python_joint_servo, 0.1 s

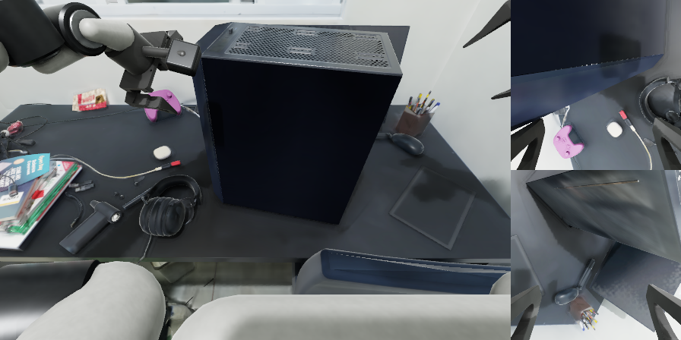R joints 36 92 87 -115 35 -22 -85, 451 -298 452, 46 39 -80, 66 46 60, 89. L joints 32 108 73 -127 36 7 -61, 519 213 384, 46 -37 -81, -79 24 -56, 90. Torso joints 703. Base. Camera 65 62 623, 70 0 -72, 0 -100 0
right.servo_j([0.634, 1.610, 1.512, -2.005, 0.612, -0.378, -1.488])
right.gripper.move(0.089)
left.servo_j([0.565, 1.879, 1.271, -2.211, 0.632, 0.124, -1.070])
left.gripper.move(0.090)
torso.move(0.703)
base.move(0.000, 0.000, 0.000)

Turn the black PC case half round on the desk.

right.gripper.move(0.090)
left.servo_j([0.565, 1.832, 1.307, -2.283, 0.629, 0.204, -1.081])
